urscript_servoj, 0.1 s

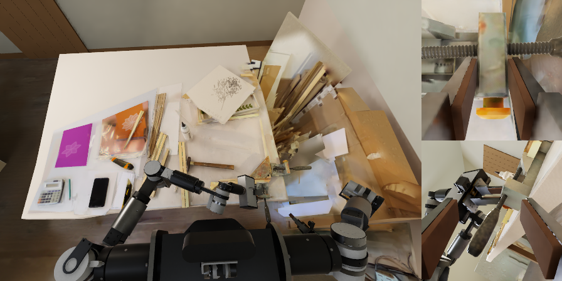R joints -57 45 -63 -107 62 -106 10, 131 -383 29, 70 66 27, 43 -8 -90, 41. L joints 9 116 -3 -91 -65 60 -28, 240 -235 49, -2 -65 -76, -100 4 0, 19. Camera 61 6 1038, 46 -1 -89, -5 -100 -2
servoj([-0.9917, 0.7875, -1.1012, -1.8648, 1.0738, -1.8448, 0.1753]) # right
rq_move(113) # right
servoj([0.1512, 2.0213, -0.0476, -1.5822, -1.1295, 1.0407, -0.4821]) # left
rq_move(188) # left

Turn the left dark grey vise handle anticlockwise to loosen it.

servoj([-1.1869, 0.9393, -1.0358, -1.9500, 1.1402, -1.8944, 0.3528]) # right
rq_move(109) # right
rq_move(231) # left
